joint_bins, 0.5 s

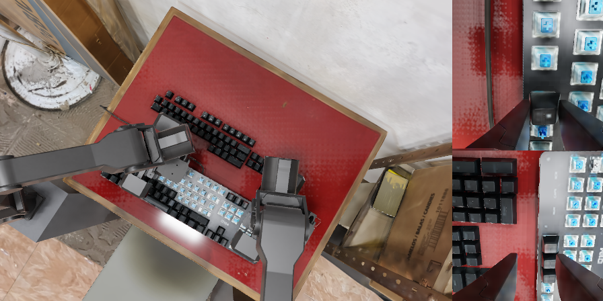R joints 25 99 83 -71 0 113, 295 -171 124, 4 3 -100, -100 -2 -4, 23. L joints -41 108 74 -54 -2 46, 267 92 40, 6 1 -100, -100 -6 -6, 16. Camera 292 -84 890, 8 6 -99, 53 -85 0

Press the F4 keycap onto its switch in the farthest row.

128 128 128 128 128 128 67 128 129 128 129 128 127 66
